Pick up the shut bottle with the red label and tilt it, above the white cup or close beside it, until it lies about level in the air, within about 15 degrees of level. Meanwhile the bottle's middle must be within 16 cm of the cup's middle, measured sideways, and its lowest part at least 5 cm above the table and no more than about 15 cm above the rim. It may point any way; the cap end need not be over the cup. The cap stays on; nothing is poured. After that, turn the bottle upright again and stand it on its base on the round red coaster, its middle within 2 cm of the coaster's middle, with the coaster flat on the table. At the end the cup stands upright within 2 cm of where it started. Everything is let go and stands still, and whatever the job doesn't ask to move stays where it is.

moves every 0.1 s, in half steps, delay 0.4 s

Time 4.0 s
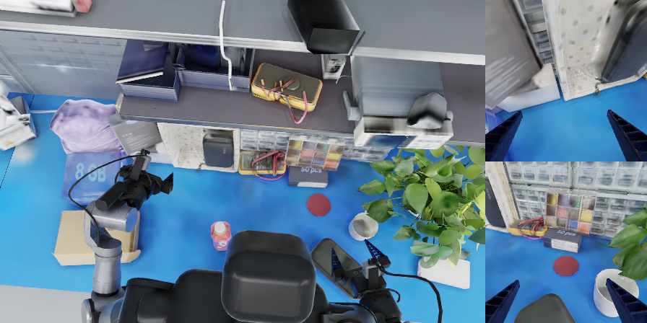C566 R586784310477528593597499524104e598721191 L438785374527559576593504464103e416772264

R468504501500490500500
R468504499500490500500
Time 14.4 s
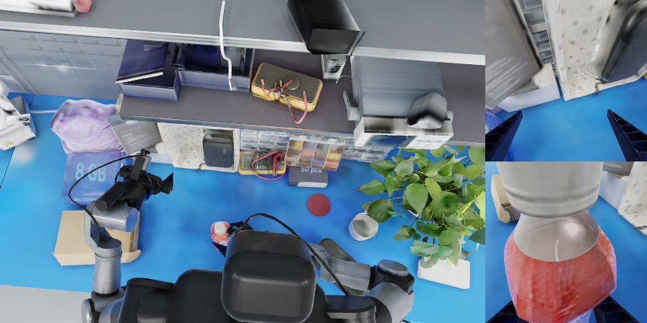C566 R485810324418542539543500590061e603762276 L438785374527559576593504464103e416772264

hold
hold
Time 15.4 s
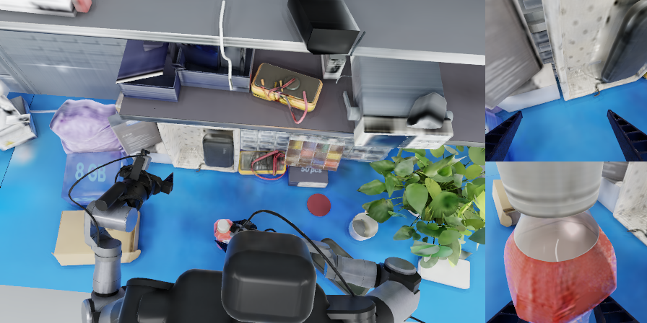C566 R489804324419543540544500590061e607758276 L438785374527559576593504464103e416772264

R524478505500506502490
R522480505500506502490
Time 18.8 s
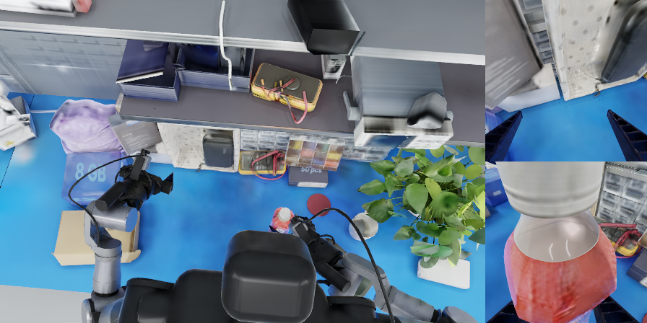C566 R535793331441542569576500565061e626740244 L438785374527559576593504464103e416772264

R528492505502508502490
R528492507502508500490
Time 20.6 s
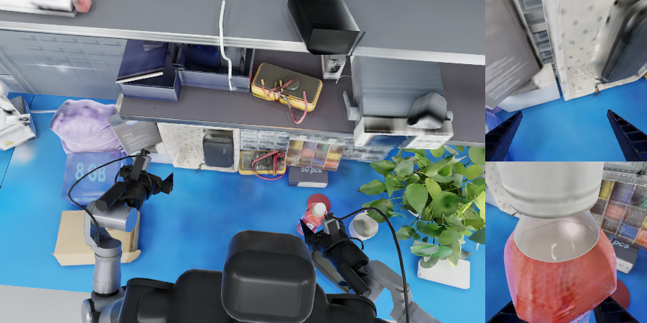C566 R560792334457543580589504546061e626732230 L438785374527559576593504464103e416772264

R522496505498506506490
R520494505498504506490
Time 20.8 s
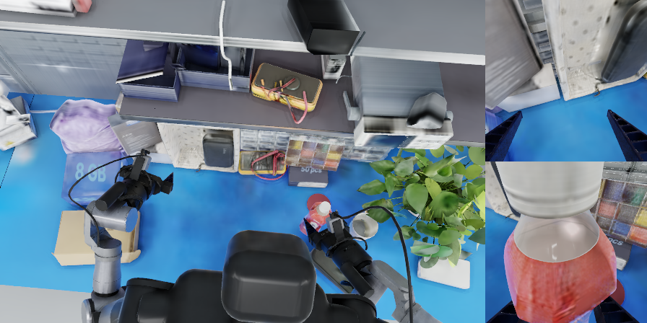C566 R563792335459543581590506542061e626731229 L438785374527559576593504464103e416772264

R520496505498504504490
R518496505500502504490
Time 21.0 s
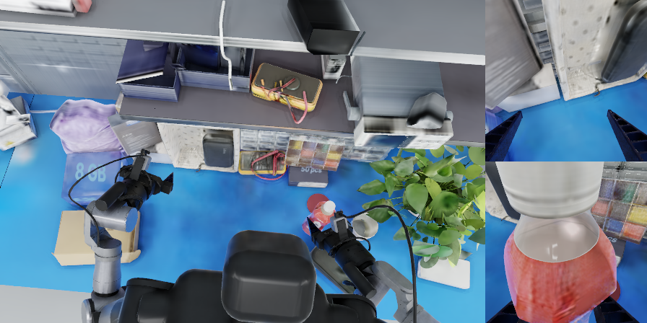C566 R566792335461543582592508539061e626730227 L438785374527559576593504464103e416772264

R514496504500502504490
R514496504498502504490
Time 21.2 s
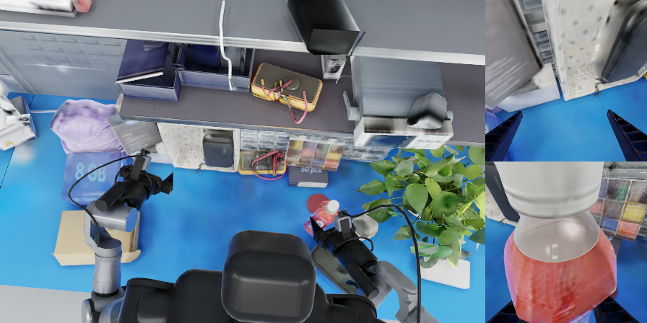C566 R568791336462542582592511537061e626730227 L438785374527559576593504464103e416772264

R512496504
R512496504500502502490
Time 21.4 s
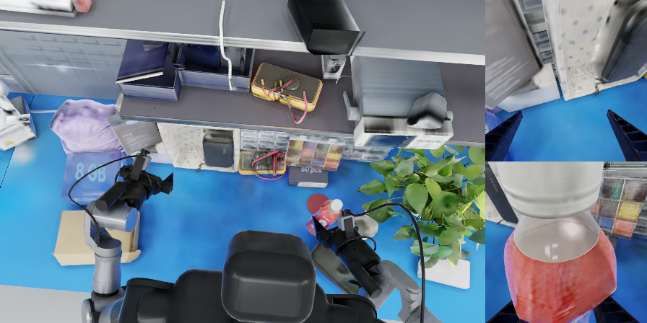C566 R570791336462542582592513536061e626728227 L438785374527559576593504464103e416772264

R510498504
R510496504500502504490
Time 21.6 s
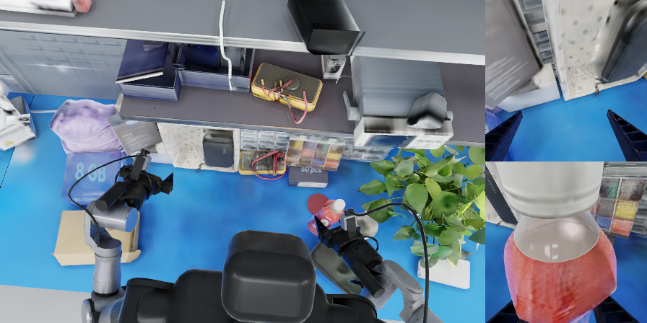C566 R571791336462542582592514535061e626728227 L438785374527559576593504464103e416772264

R510496504
R510496504500502504490
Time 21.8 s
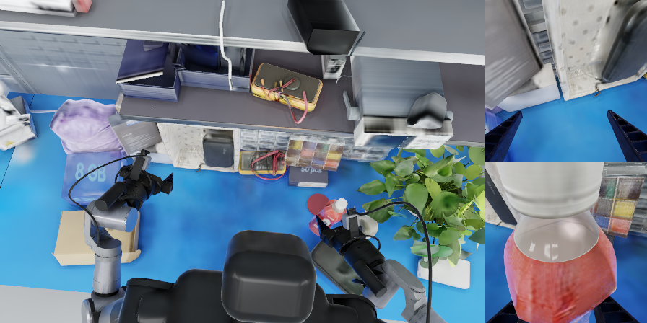C566 R573791336462543582592515535060e626727227 L438785374527559576593504464103e416772264

R510496504
R510496504500502502490
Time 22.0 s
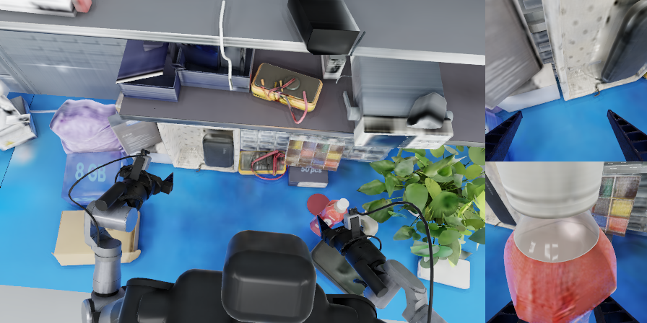C566 R574792336462543582593516534060e626726227 L438785374527559576593504464103e416772264

R510496504498502502490
R508496504
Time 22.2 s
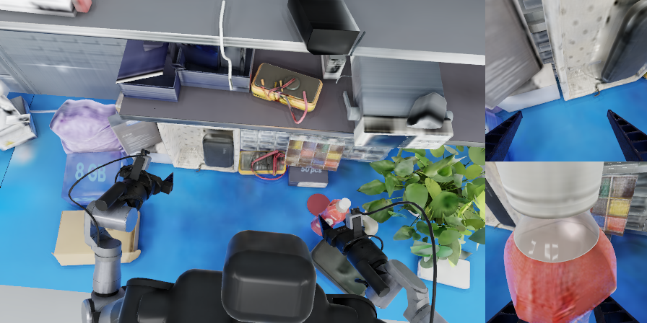C566 R575791337462542582593518533060e626726226 L438785374527559576593504464103e416772264

R510494504500500502490
R508496504500502504490
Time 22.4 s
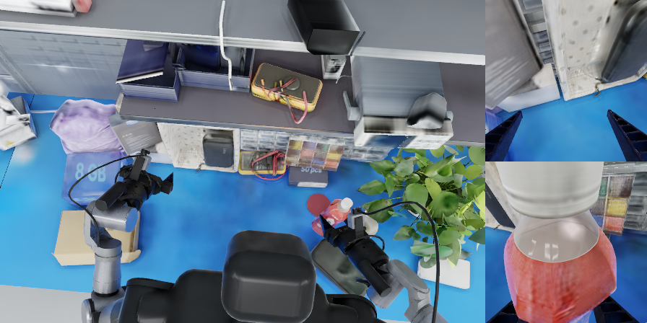C566 R576791337462542583593519533060e626726226 L438785374527559576593504464103e416772264

R506496504485518535490
R500496502472532565490
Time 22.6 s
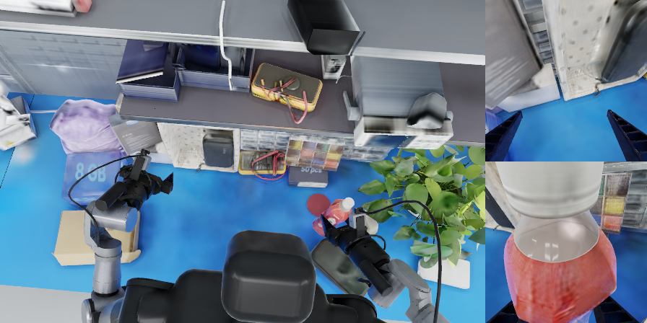C566 R577791337463543582593520532060e627725226 L438785374527559576593504464103e416772264

R500494504468536571490
R500496504468536573490
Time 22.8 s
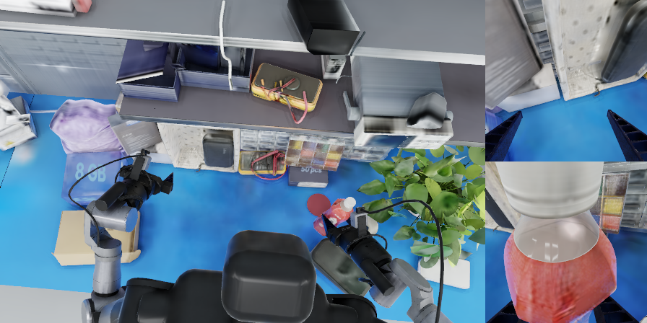C566 R577791337463543582593521531060e627724227 L438785374527559576593504464103e416772264

R500496504468536573490
R500498502468538573490
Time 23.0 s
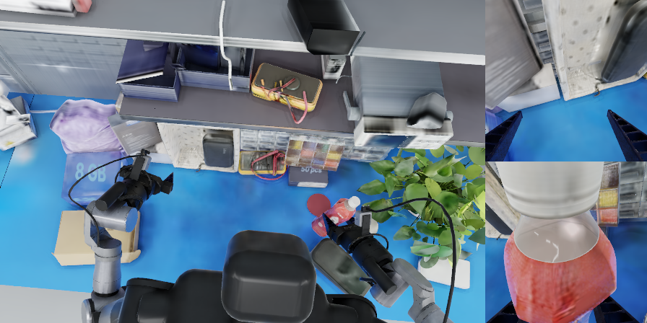C566 R578792337463543582590539520060e627724227 L438785374527559576593504464103e416772264

R500496502468538573490
R498496502468538573490
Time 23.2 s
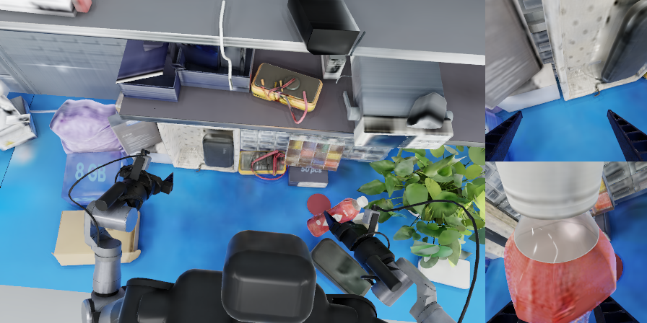C566 R578791337462543582577564502060e627723228 L438785374527559576593504464103e416772264

R500496502474530559490
R498496502480522549490
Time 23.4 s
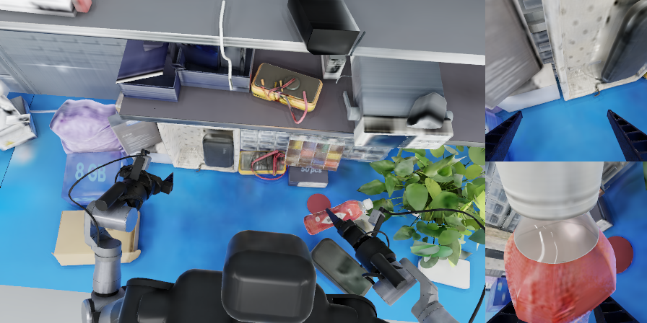C566 R578792337462543582556581483060e628723228 L438785374527559576593504464103e416772264

R500496504491512526490
R500496504498502506490
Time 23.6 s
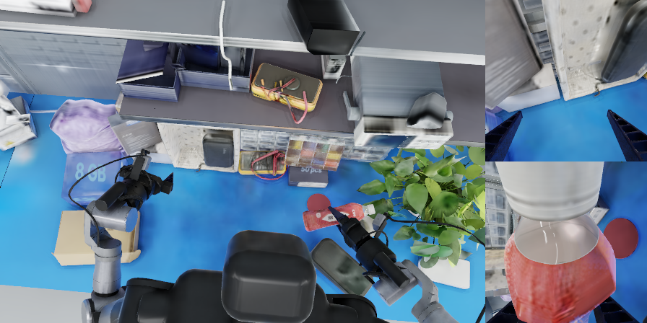C566 R578792337463543583528590466060e628723228 L438785374527559576593504464103e416772264

R498494502
R498494502
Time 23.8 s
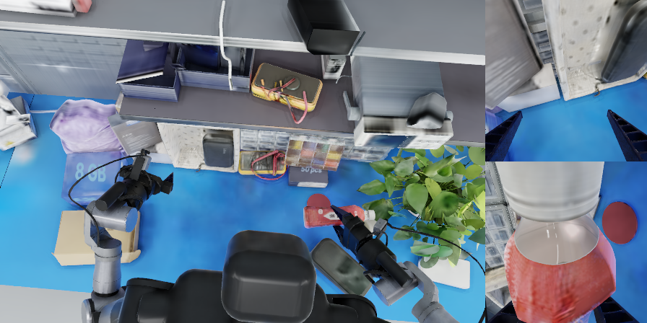C566 R578792337463543582505590456060e628722229 L438785374527559576593504464103e416772264

R498494502
R498494504
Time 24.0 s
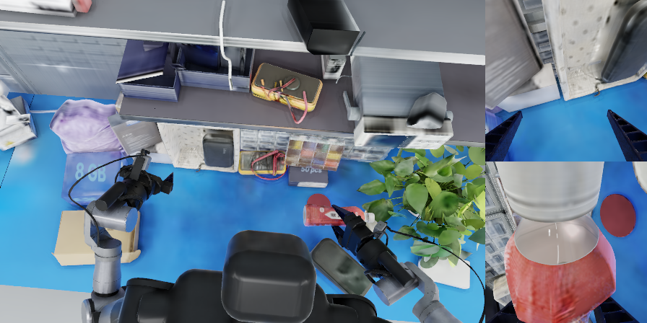C566 R578792337462543582498588453060e628722230 L438785374527559576593504464103e416772264

R498496502
R498496502
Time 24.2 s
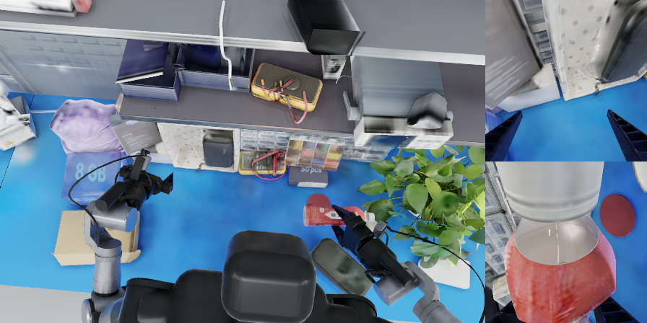C566 R578792337462543582498588453060e628722230 L438785374527559576593504464103e416772264

hold
hold
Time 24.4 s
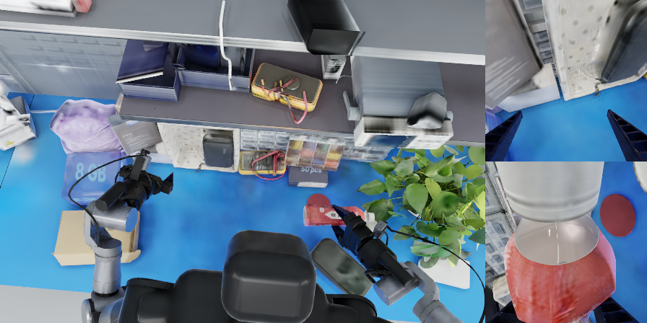C566 R578792337462543582498588453060e628722230 L438785374527559576593504464103e416772264

hold
hold
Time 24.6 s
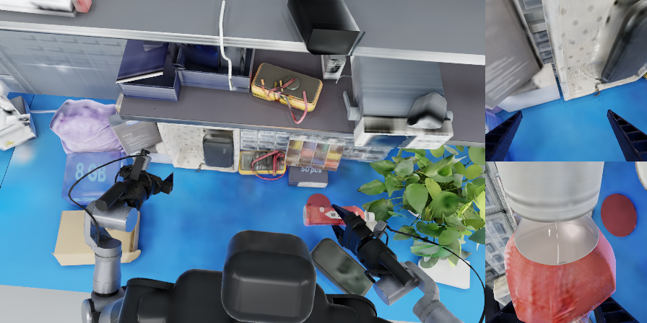C566 R578791337462542582498588453060e628722230 L438785374527559576593504464103e416772264

R500500500509492480490
R500500500519482461490
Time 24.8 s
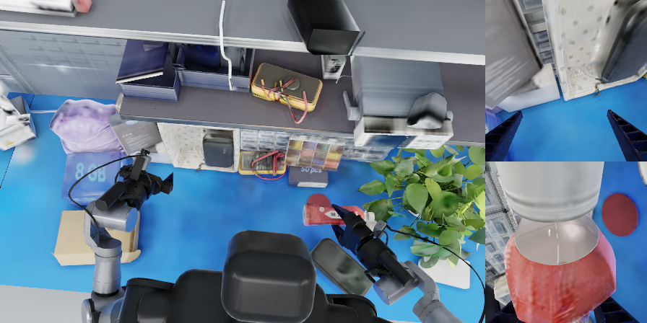C566 R578791337462542582498589454060e628722230 L438785374527559576593504464103e416772264

R500500500526472443490
R502500500532464431490
R500500500534462427490
R500502500532464427490
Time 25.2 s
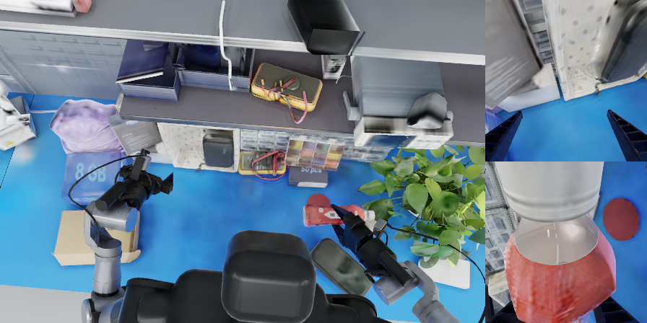C566 R578791337462542583509590458060e628722229 L438785374527559576593504464103e416772264

R500500500532464427490
R500498500534462427490
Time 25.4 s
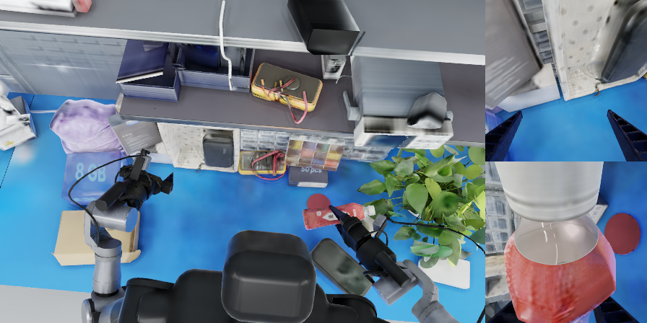C566 R578791337462542583534589471060e628723229 L438785374527559576593504464103e416772264

R500500498534462427490
R500500498534464427490
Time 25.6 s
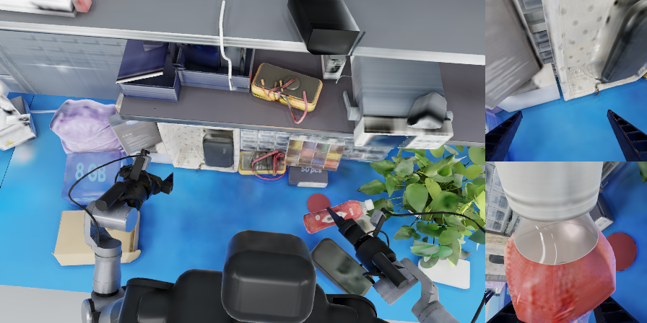C566 R578791337462542582561578488060e628723228 L438785374527559576593504464103e416772264

R498500512521478455490
R497502524507492484490
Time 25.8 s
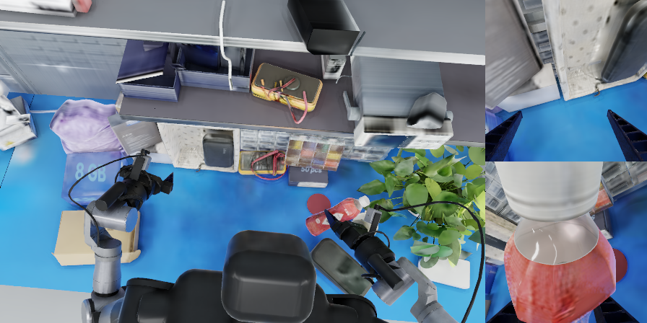C566 R578791337462542582580559507060e627723228 L438785374527559576593504464103e416772264

R499504528504496490490
R499504528504496490490
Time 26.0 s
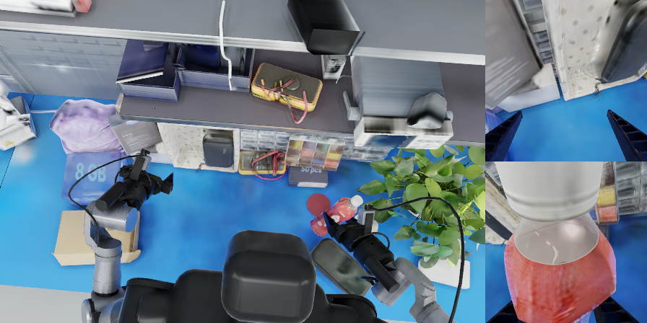C566 R578791337462542582591533525060e627724227 L438785374527559576593504464103e416772264

R499506528504496490490
R499508528504496490490
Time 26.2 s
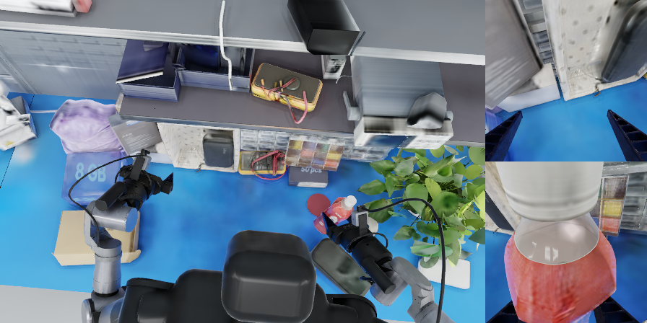C566 R577791339462542583592520532060e627725228 L438785374527559576593504464103e416772264

R499510528504496490490
R499508528504496492490
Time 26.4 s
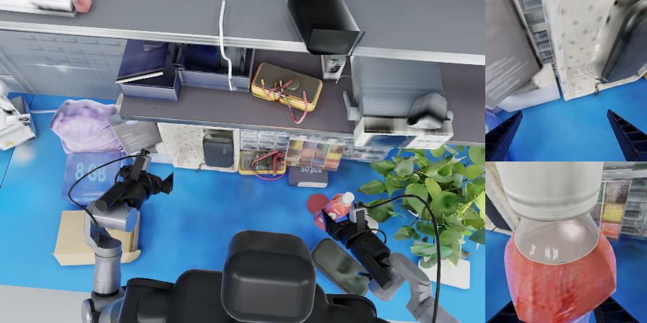C566 R577791342462542583593517534060e628726231 L438785374527559576593504464103e416772264

R499508528504496492490
R499508530504496490490
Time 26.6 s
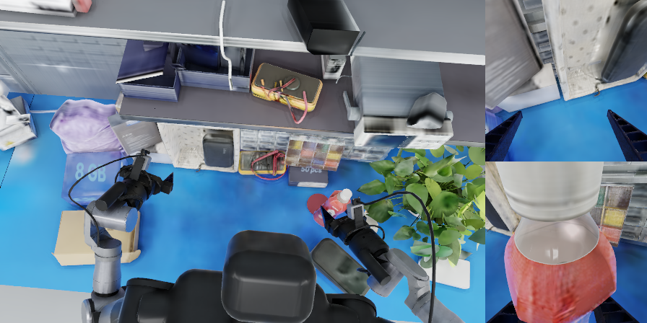C566 R577791345462542583593514535060e628727234 L438785374527559576593504464103e416772264

R501508522502498494490
R501512518502498496490
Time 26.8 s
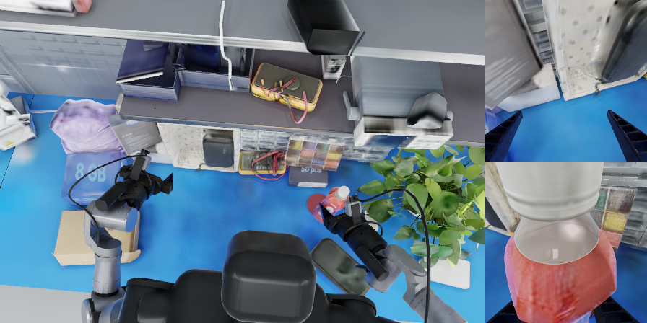C566 R576792347462542583592510537060e629728237 L438785374527559576593504464103e416772264

R501520518502498496490
R499522520502498494490
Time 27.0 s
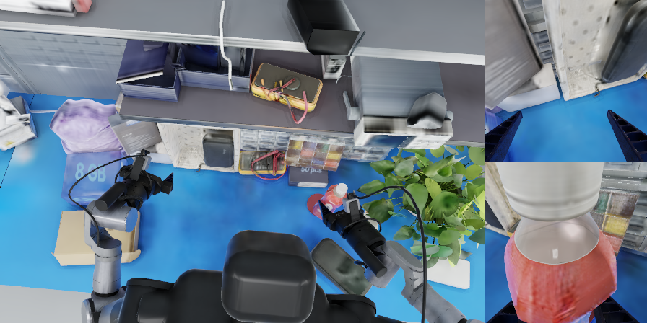C566 R576793350462542583592507539060e629729239 L438785374527559576593504464103e416772264

R499522520502498494490
R501520520
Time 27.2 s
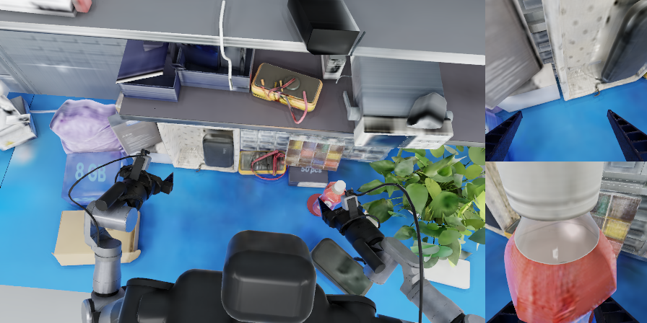C566 R576793352462542583592505539060e629730242 L438785374527559576593504464103e416772264

R501520518502498496490
R501516516
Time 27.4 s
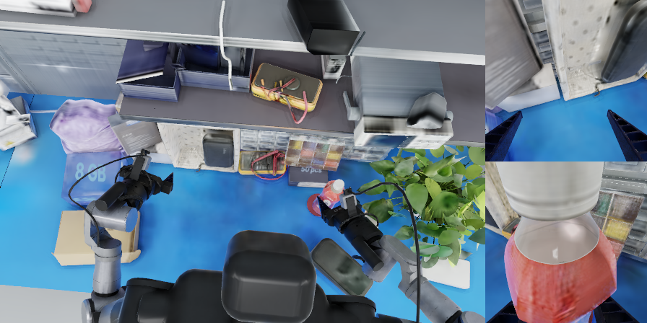C566 R576795354462542583591504540060e629732243 L438785374527559576593504464103e416772264

R500518508
R500518504
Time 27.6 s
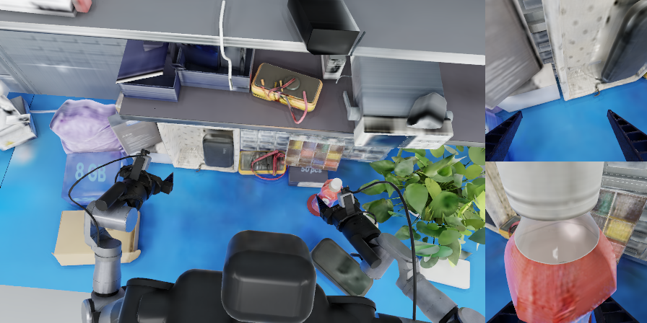C566 R575797356462542583591502541060e628734245 L438785374527559576593504464103e416772264

R500520500
R502516502
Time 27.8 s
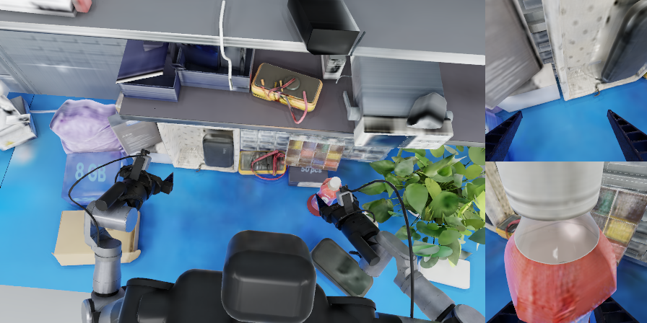C566 R575799358462542583591501541060e628735247 L438785374527559576593504464103e416772264

R502516502
R502514502
